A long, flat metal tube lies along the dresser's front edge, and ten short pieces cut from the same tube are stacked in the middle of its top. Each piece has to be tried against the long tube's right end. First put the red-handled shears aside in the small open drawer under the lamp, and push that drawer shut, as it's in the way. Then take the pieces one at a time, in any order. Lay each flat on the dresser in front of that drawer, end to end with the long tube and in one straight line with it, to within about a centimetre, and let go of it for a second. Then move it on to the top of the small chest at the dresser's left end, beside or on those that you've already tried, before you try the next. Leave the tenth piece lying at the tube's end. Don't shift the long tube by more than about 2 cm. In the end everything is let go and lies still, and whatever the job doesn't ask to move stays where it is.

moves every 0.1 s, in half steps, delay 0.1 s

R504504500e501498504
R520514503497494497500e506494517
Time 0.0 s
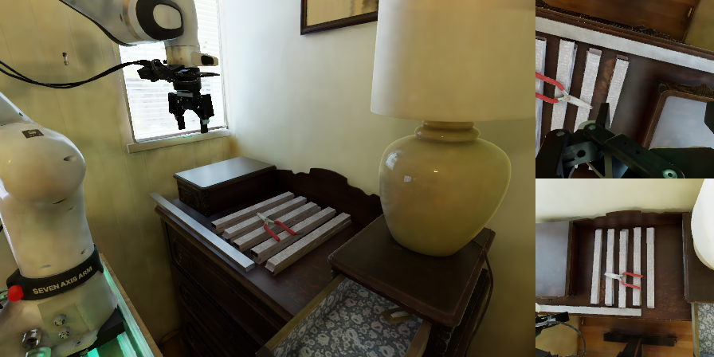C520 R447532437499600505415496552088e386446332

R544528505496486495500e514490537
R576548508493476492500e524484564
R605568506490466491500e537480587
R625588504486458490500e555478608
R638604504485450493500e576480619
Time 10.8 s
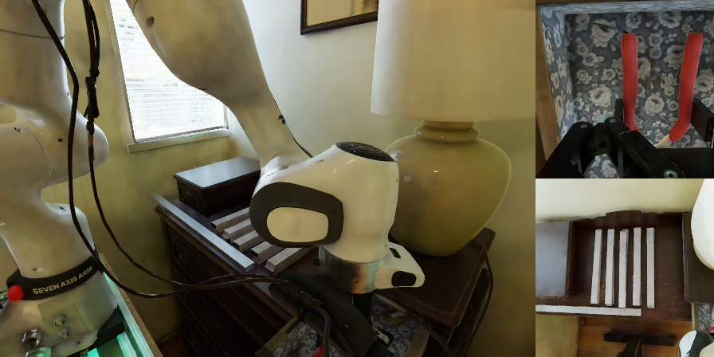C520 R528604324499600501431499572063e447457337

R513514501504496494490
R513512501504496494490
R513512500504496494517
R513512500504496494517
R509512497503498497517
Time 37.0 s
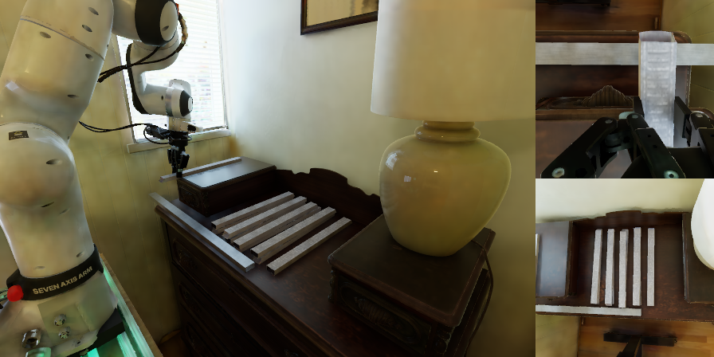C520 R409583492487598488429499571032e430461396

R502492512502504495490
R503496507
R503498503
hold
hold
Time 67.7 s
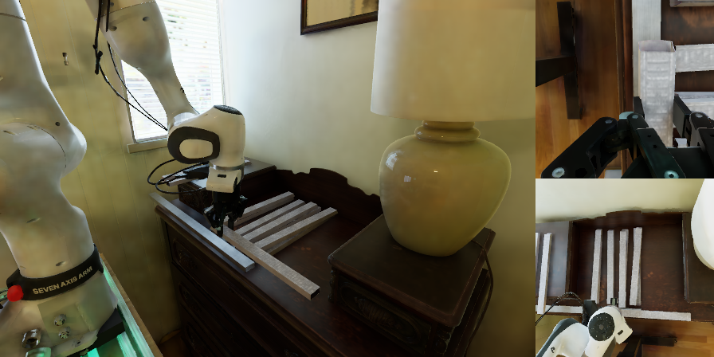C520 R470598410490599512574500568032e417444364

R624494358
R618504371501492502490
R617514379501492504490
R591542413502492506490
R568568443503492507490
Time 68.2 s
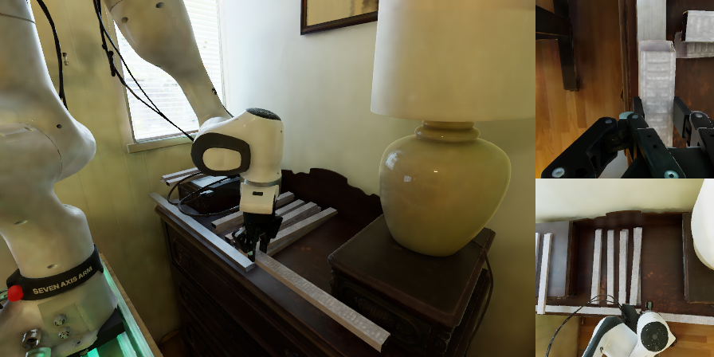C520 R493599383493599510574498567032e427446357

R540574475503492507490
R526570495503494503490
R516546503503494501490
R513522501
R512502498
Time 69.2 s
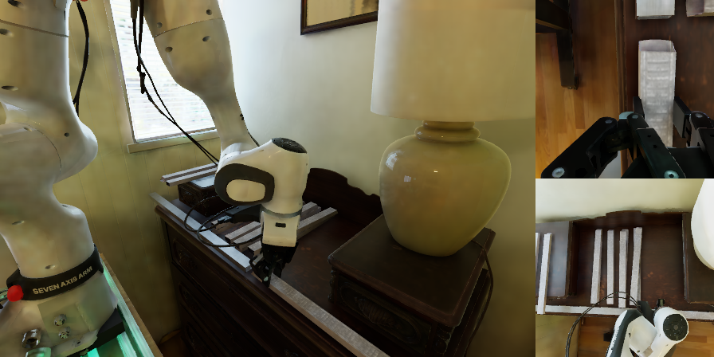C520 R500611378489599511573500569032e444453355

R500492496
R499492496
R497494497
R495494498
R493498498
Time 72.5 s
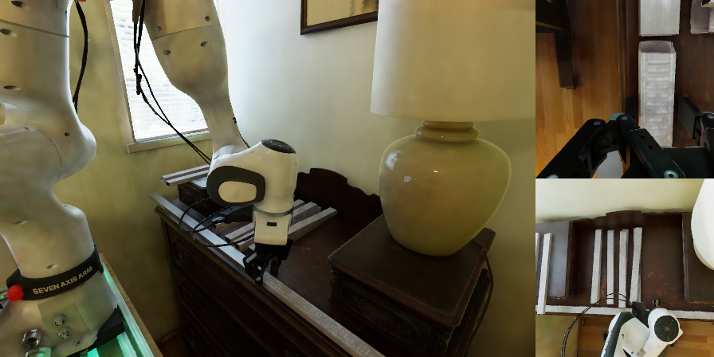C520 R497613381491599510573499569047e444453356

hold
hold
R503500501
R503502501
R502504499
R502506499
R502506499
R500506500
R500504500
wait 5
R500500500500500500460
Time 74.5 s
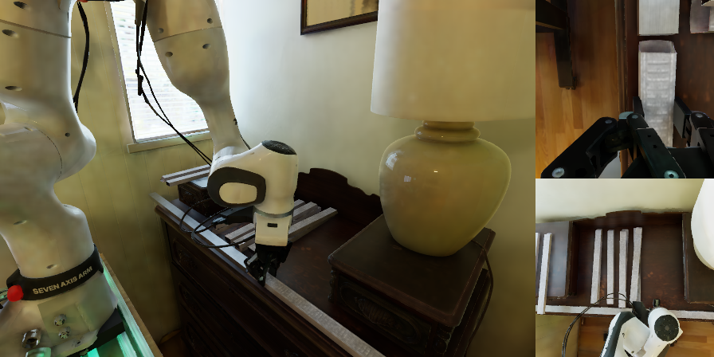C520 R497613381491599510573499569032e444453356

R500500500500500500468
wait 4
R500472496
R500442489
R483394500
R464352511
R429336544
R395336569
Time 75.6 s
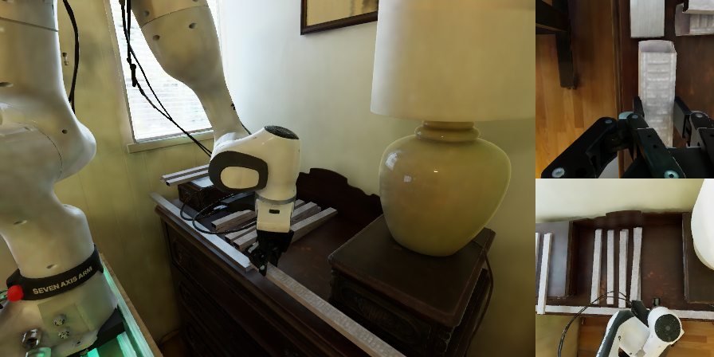C520 R497603383491599511573499568032e434449357

R370354587497492499490
R358370595497490499490
R359390602497478497490
R364404604497468497490
R372426610497452497490
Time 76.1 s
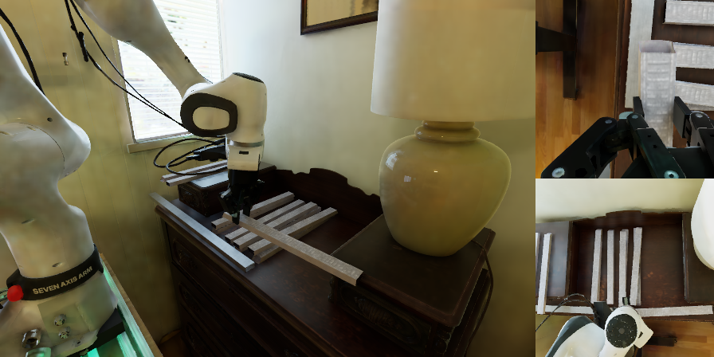C520 R478580403489599510564499577032e402443359

R380444613497440499490
R391462613497428499490
R402472615501420502490
R413478616501416502490
R417482616500416504490
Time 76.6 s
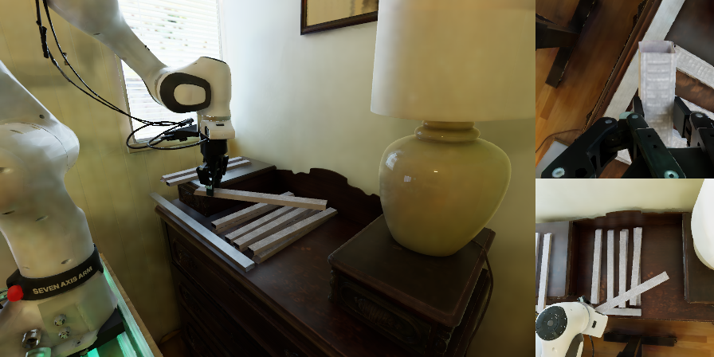C520 R457572426489599505526498596032e390443357

R420488617497414503490
R419490622496412506490
R420490624496412506490
R420490624496412506490
R423500620496416506490
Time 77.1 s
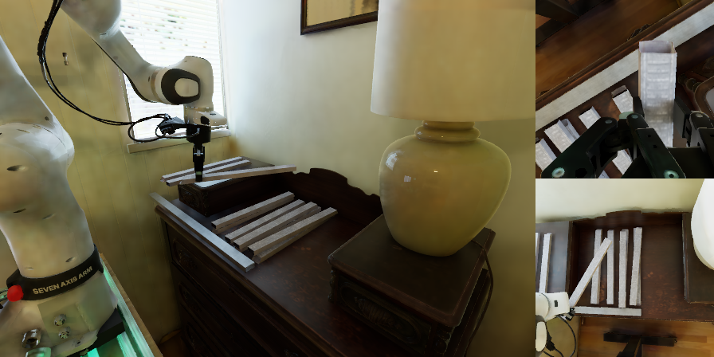C520 R442569449490600498471499596032e397443362

R426510617496418506490
R442540592496436506490
R457568567496454508490
R477574541496474508490
R490568525498486507490
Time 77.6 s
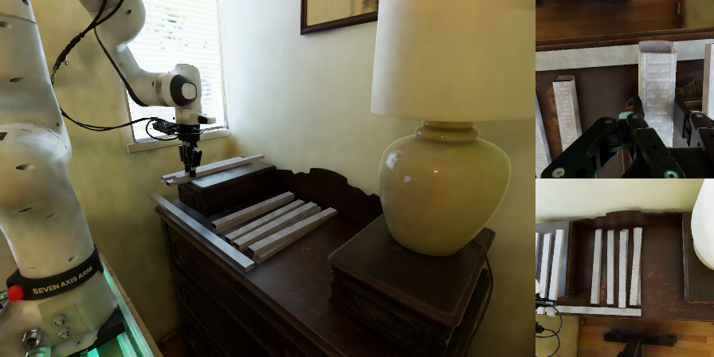C520 R431574466492599492434501575032e412446372

R496542518500496504490
R499518515
R500500513
R501492508
R501492504
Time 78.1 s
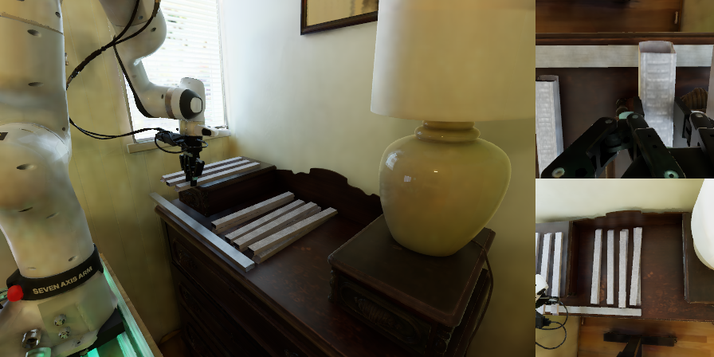C520 R430582468489599491430499571032e421449378

R501492504
R501494502
R500494500
R499496498
R499496498
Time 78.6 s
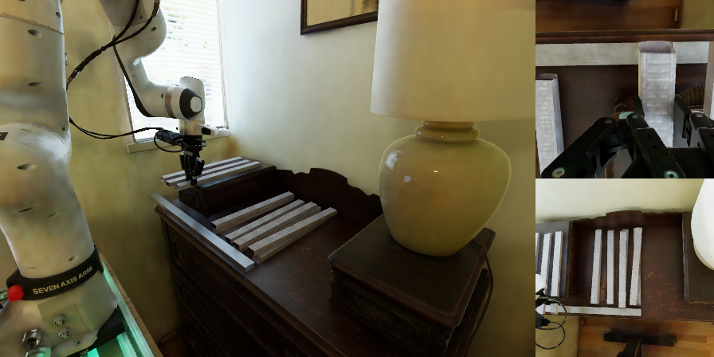C520 R430582469490599492431499572032e421449378

R501496497
R501496497
R501496497
R500496496
R500498496
R500498496
R499500496
R498500494
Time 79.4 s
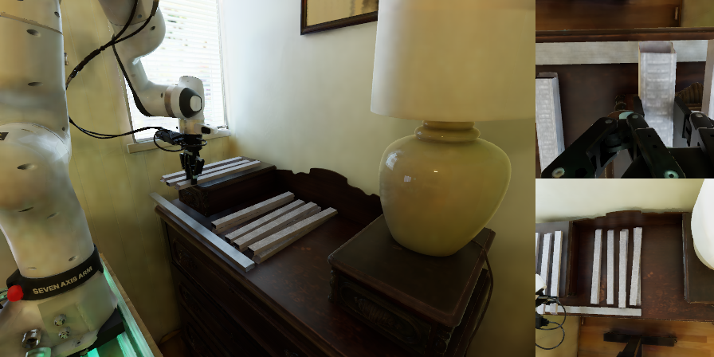C520 R430581469490599492431499572032e421449378

R499502496
R500502496
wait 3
R501504497
R501504497500500500515
R502504499500500500515
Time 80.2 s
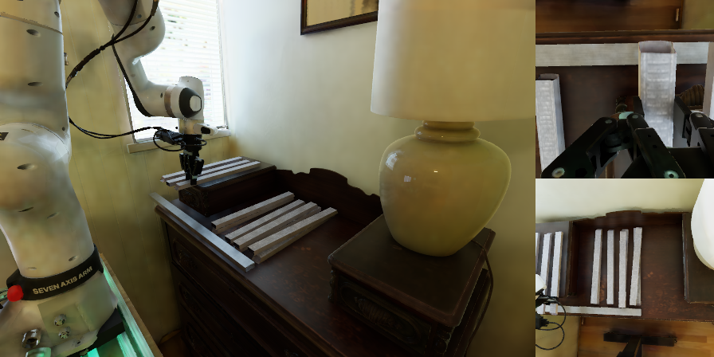C520 R430581468490599491431500572032e421449378

R503504501500500500515
R503502501500500500508
hold
hold
hold
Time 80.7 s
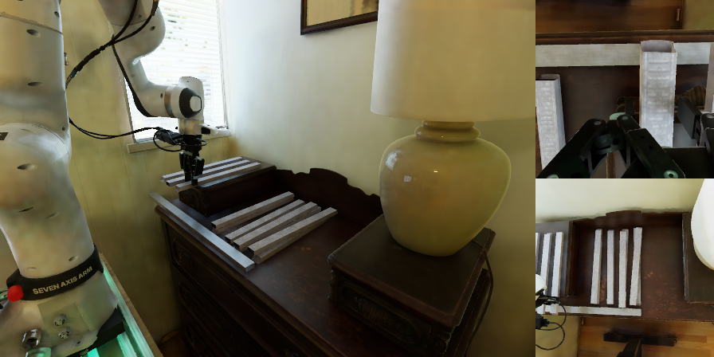C520 R430582468491599491431500572046e420449377

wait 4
R506476498
R512448491
R552446461
R584452434501500502500
R615482408500500504500
R632512389500500504505
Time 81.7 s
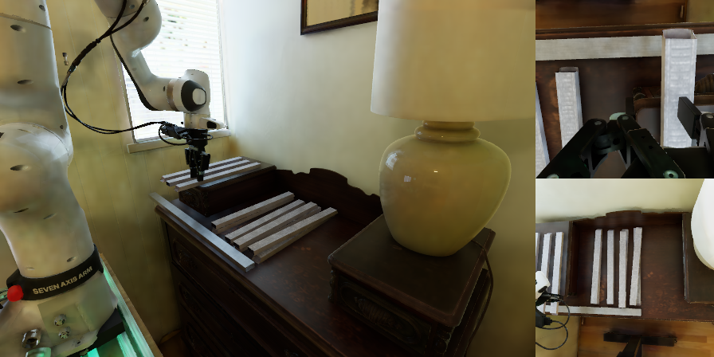C520 R439576464491599491432501574046e418447374

R633532382500500506505
R630542385500500506500
R629544394502500506500
R629546401
R631552404503496503500
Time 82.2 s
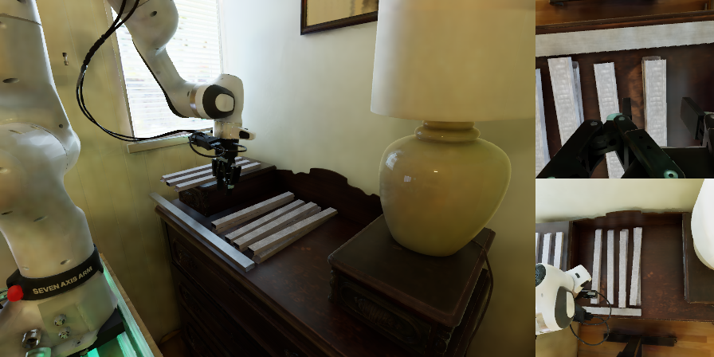C520 R466581441489599489436502576051e421446369

R632558408504496505500
R628564414504496505500
R624568422504498505500
R606570441504496505500
R589572458504496505500
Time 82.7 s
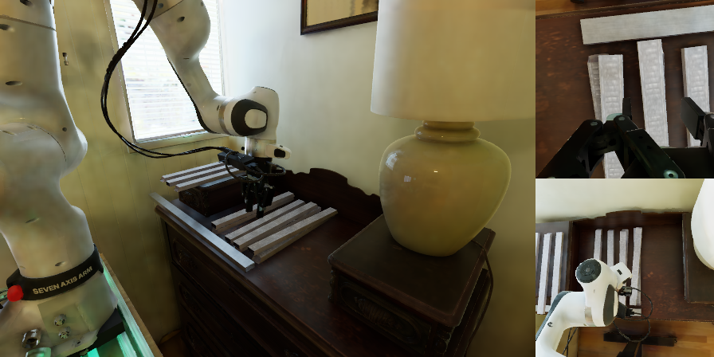C520 R491590420488599488437502578051e432449366

R561568481504494505500
R542562497506494504500
R522544509505494502500
R513528512505494502500
R509516512504494500500
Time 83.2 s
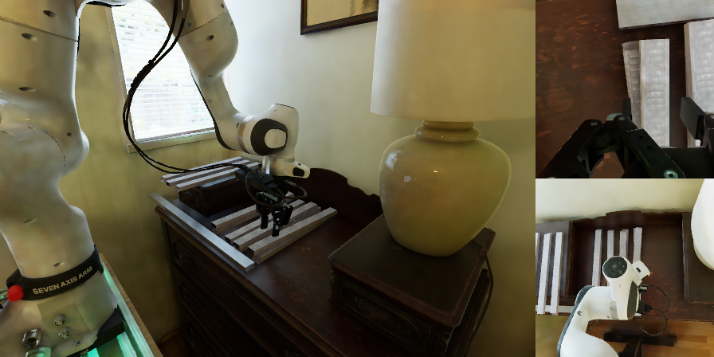C520 R500600414486598488438501578051e443454366

R511508511504494500500
R508508510504494500500
R508508510503494501500
R505508507
R504508505
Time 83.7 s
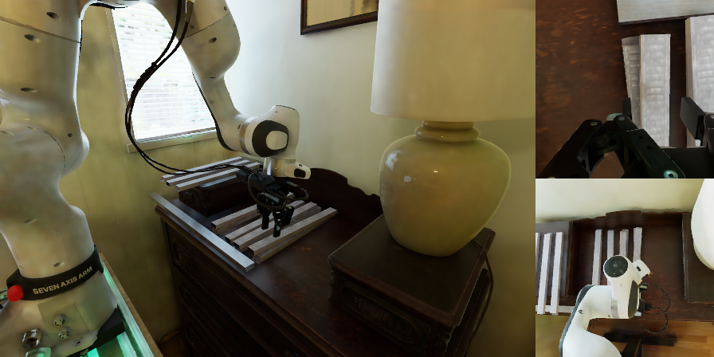C520 R501601415486598489437500577051e445455366

R503506503
R501504502
hold
hold
hold
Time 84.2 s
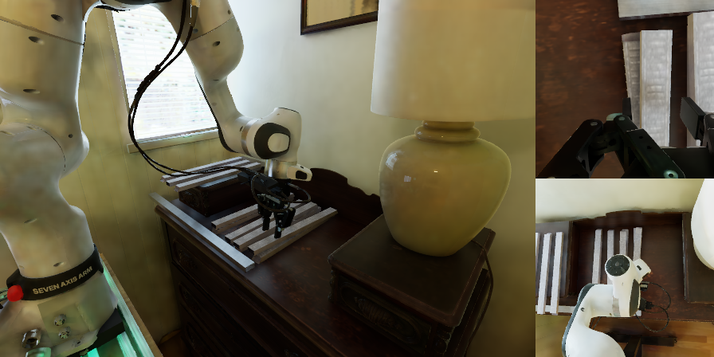C520 R501602416486598489436499577051e446456366

hold
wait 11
R499514498
R499532498
R499544498
R498556501
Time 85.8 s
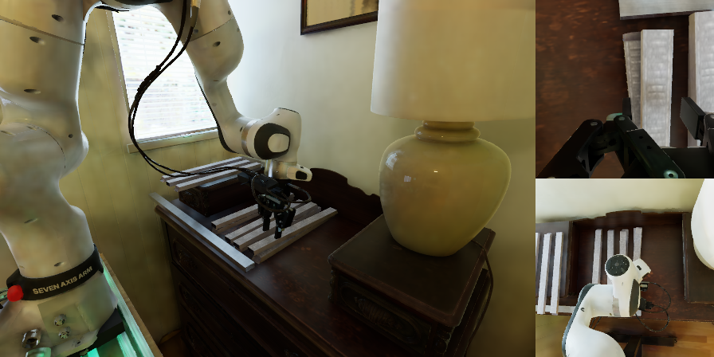C520 R502603415486598489435499576051e446456367

R496548501
R497536503
R498522505
R500514506
R502510506499502498460
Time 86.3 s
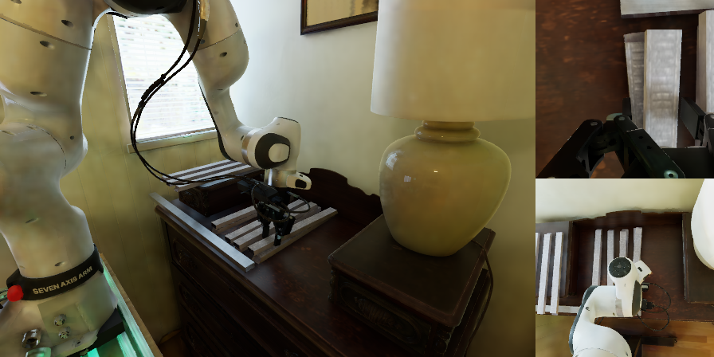C520 R501608415486598489435499576051e449459367

R501510504500502500460
R501508504500502500460
R503506501500500500462
R503504501500500500469
R503504501500500500469
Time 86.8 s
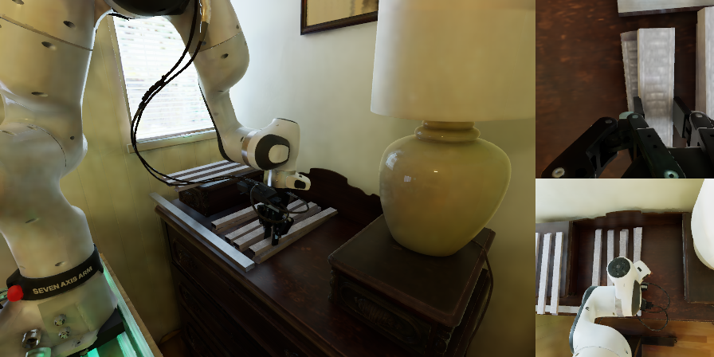C520 R501609416486598489436500577032e450459368

R503504501500500500469
R500504500
R500504500
R498504501
R498504501
R492472496501502502490
R487442494501504502490
R451422499502528499490
R415406506500552500490
R377418507500572500490
R355436507497582499490
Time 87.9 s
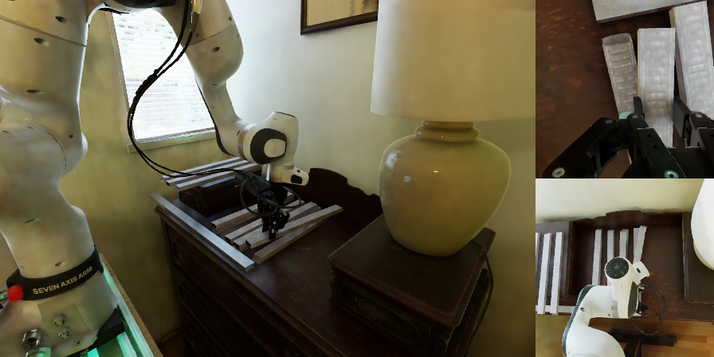C520 R497604419485599493449498586032e445456367

R350454505497586499490
R353468506497590497490
R365474503498592494490
R376474499498592494490
R395474494495592493490
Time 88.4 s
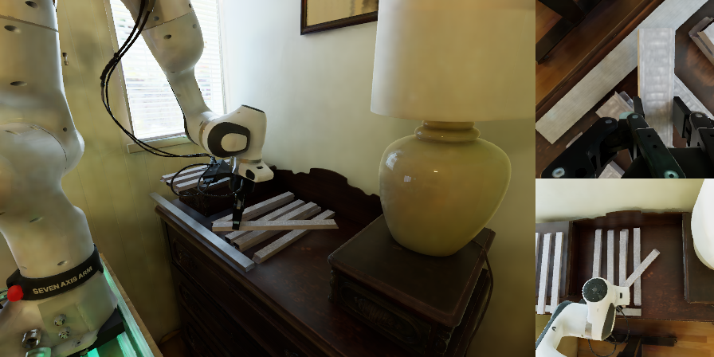C520 R472600425481598502502498600032e430449368

R412474488495592493490
R446476471495592493490
R472478455498594494490
R530482410498578494490
R577484373498560494490
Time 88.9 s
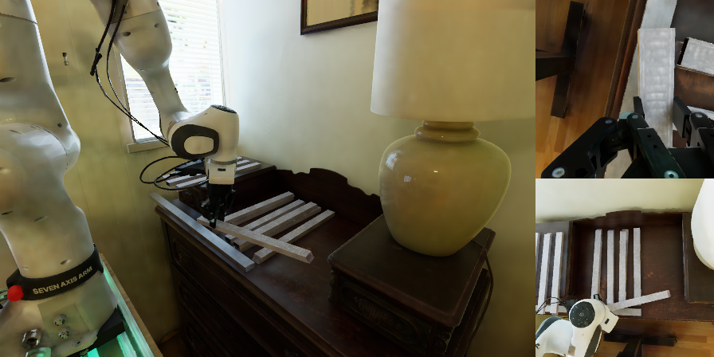C520 R459599425485598510557500582032e419445367

R614486347498538494490
R629486337499522496490
R631488336499506498490
R627490344
R622498358501494504490
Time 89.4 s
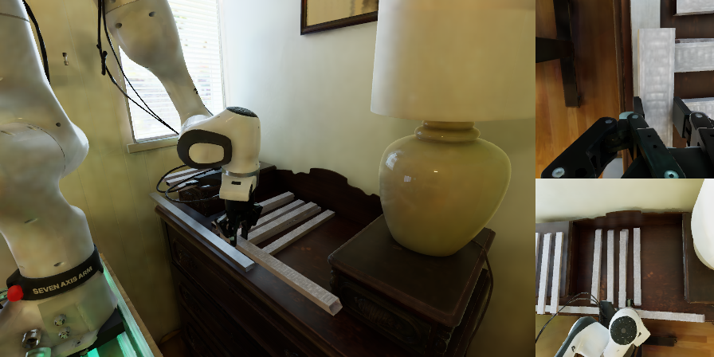C520 R481598398492599511574499567032e421445361

R618508369501492504490
R594538403502492506490
R569566434503492507490
R538572471503492507490
R521570494504492505490
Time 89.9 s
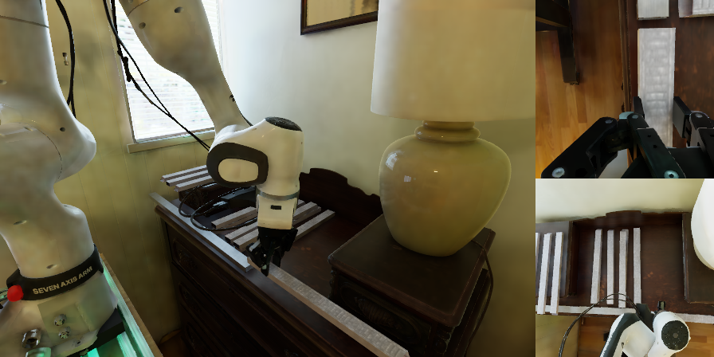C520 R500603376491599510574500567032e434448355

R510544503503492501490
R505520502503494501490
R504498500502494499490
R506488498502494499490
R504484499501494497490
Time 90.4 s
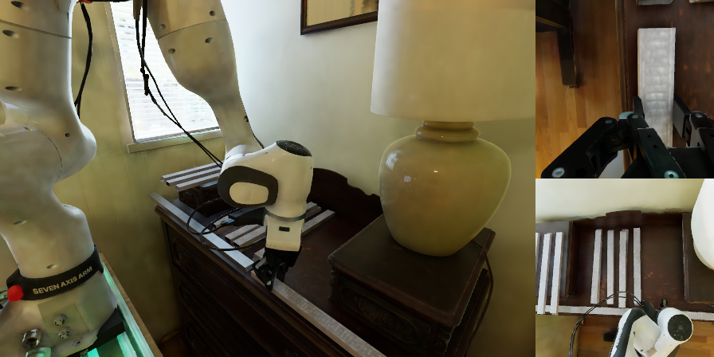C520 R502612376489599511574501568032e445454355

R501486497
R499486496
R497488497
R497488497
R494490496
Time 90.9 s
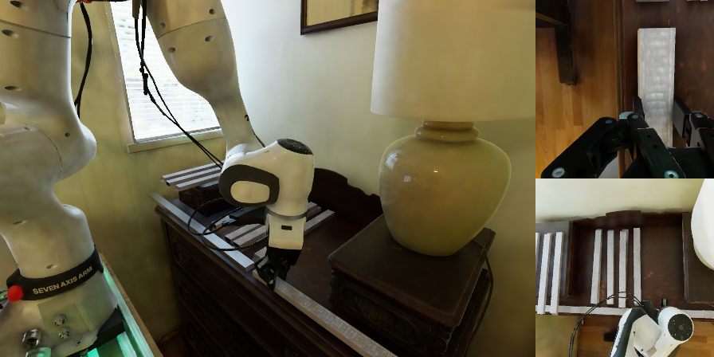C520 R503611376490599511572500569032e445454355

R490494497
R489496500
R490498502
R493500503
R497500503
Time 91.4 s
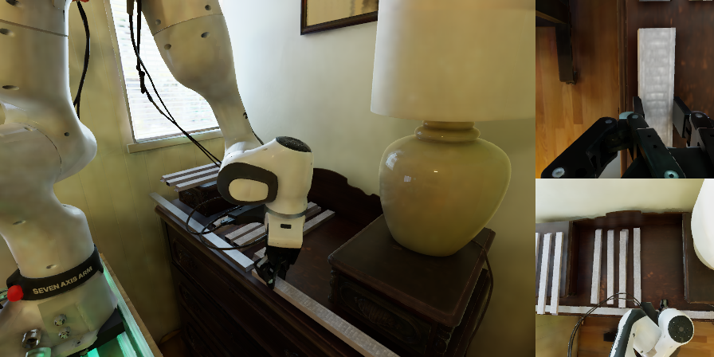C520 R502610375490599511572500570032e444453355

hold
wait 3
R493504509
R485510518
R481512522500504500490
R479514523
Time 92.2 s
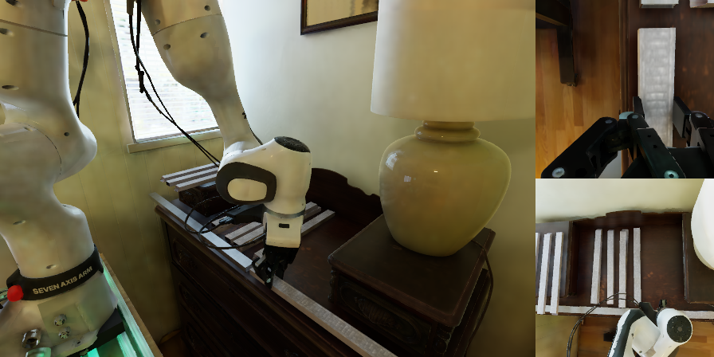C520 R501611377489599511571500570032e443453355

R487512518
R497510514
R503506509500504496490
R505506509500504496490
R507506506500504496490
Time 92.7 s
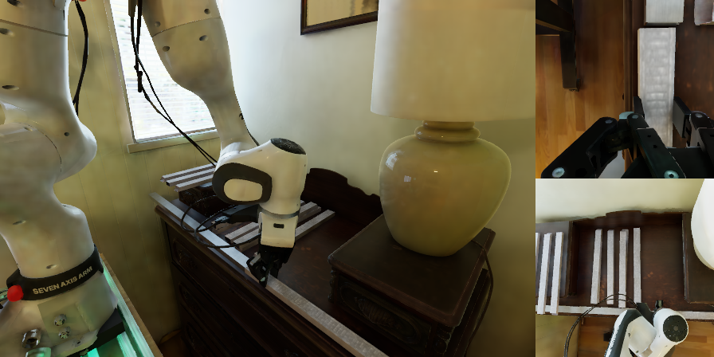C520 R498611378488599512571501570032e443453355

R507506506499504496490
R504506505499504496515
R501506504499502498515
R501506502499502498515
R500506500500502500508
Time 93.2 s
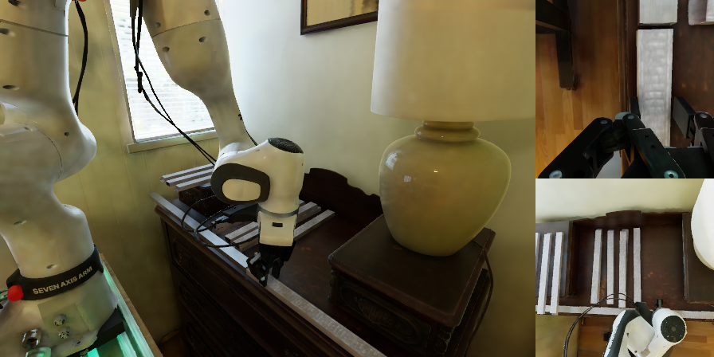C520 R498611379490599512572499569042e443453356

R501506497
R501506497
R501504497
R502504499
hold
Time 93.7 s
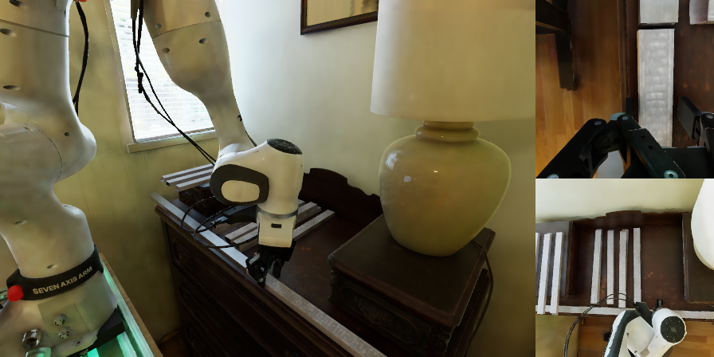C520 R498612379490599512573499568046e444453356

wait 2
R504502500
R504504500
R503506501
R503508501
R501508502
R500504500
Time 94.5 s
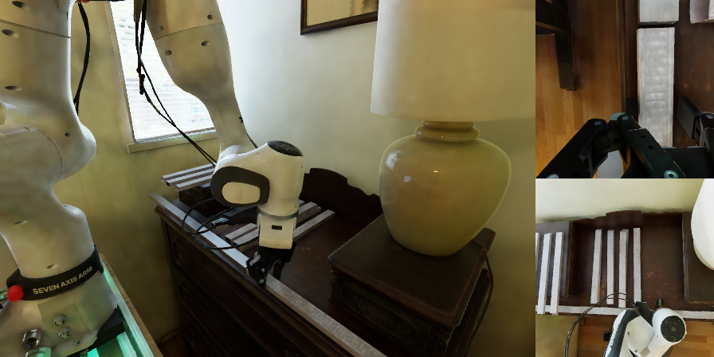C520 R498613379490599512573499568046e444453356

hold
hold
hold
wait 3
R500500500500498500460
R500500500500498500460
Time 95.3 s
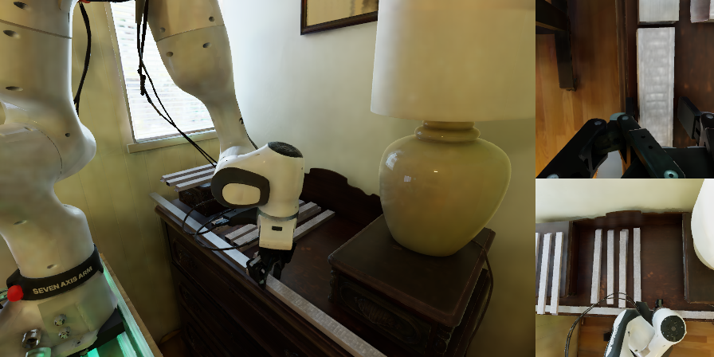C520 R498613379490599512573499568045e445454356

R500500500500498500460
R500500500500498500466
R500500500500498500468
R500500500500498500469
R500500500500498500469
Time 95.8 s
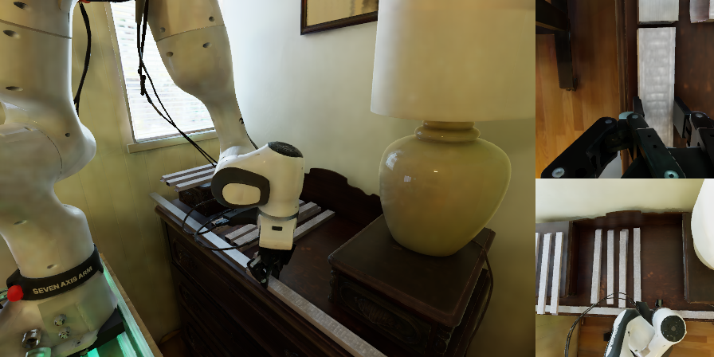C520 R499613379490599512573499568032e445454356

hold
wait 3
R500472494
R500442489
R481394501
R462350512
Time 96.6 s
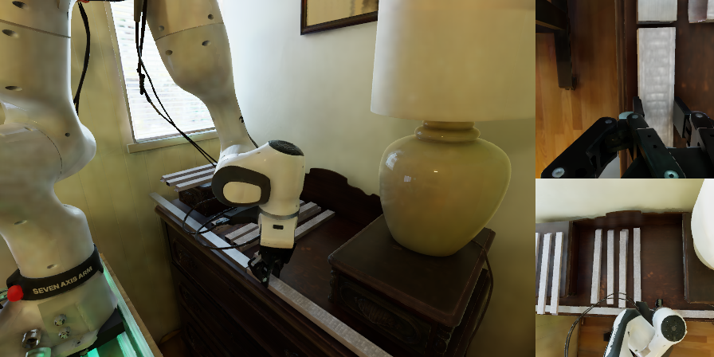C520 R499612379490599512572499569032e442452356

R428336546
R393338574
R367358595497500497490
R356376601495498498490
R356396605495490498490
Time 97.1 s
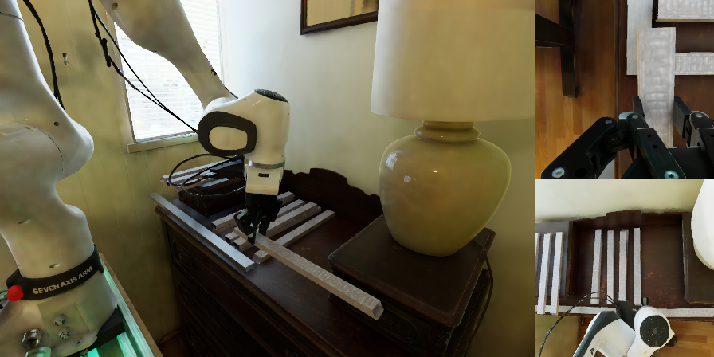C520 R488587393488598513570499572032e416444358

R362408605497482497490
R368428611497470497490
R375442617497460497490
R380462624497450497490
R383472633497442499490
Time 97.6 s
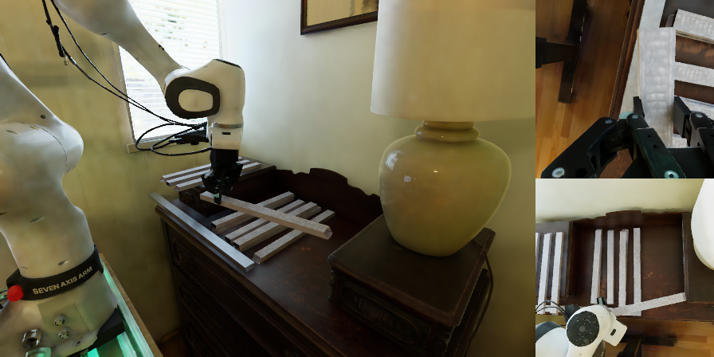C520 R464573417487599509551499586032e392443357

R388480640498436501490
R392484645499432503490
R395488648499428503490
R398492651497426503490
R399494653496424506490
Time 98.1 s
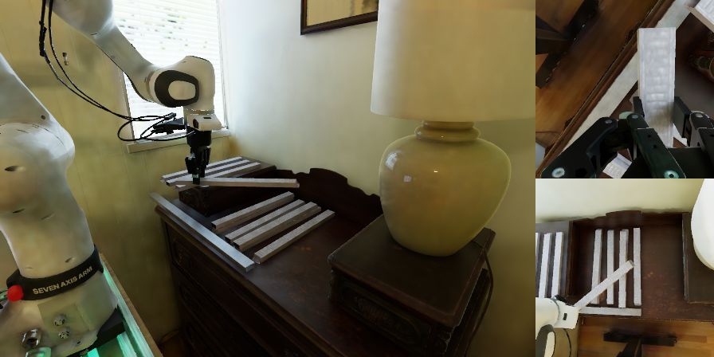C520 R442570444488599503510498600032e392443359

R400494657496424506490
R399494659496424508490
R398494662496424508490
R401498658496428508490
R405500657495432508490
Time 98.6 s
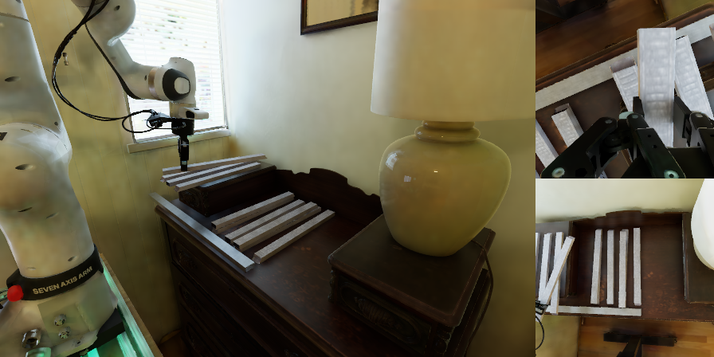C520 R423568472490599496459500591032e409446372

R423524631495446508490
R438546608495460508490
R465558571496478506490
R486558542495490504490
R499536522
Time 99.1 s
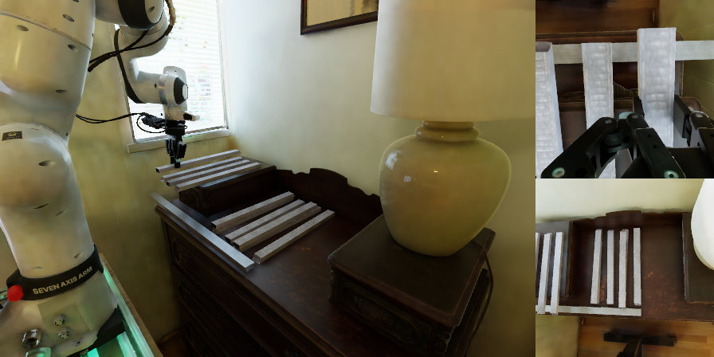C520 R409574491489599491431498572032e426456390

R506514515
R504498511
R503492507
R504492505
R503492503
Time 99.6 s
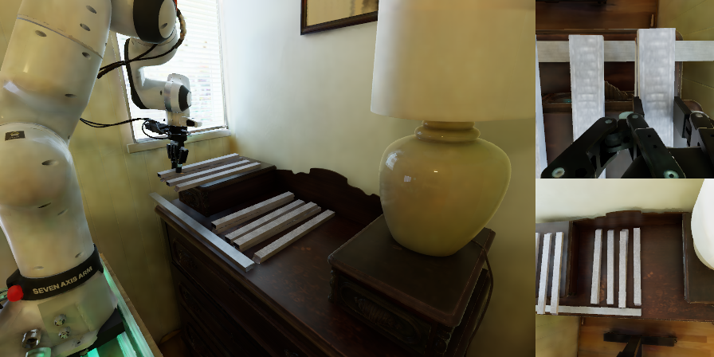C520 R409578494487599490430498571032e430460394

R504494500
R504494499
R504496499
R503498497
hold
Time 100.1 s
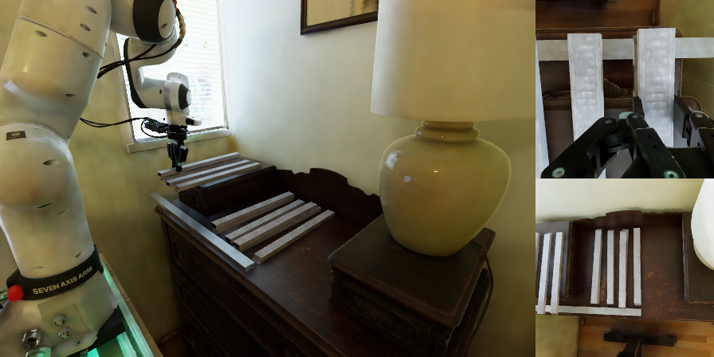C520 R409577494488599490431499572032e429460394

hold
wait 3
R501500497
R501500497500500500515
R501500497500500500515
R501500497500500500515
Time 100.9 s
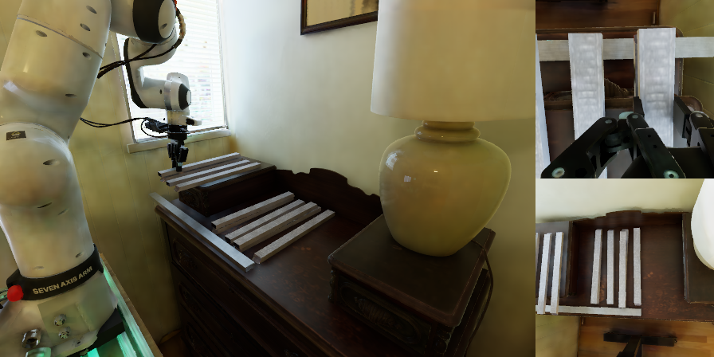C520 R409577494488599490431499573035e429460394

R501500497500498500508
hold
hold
hold
hold
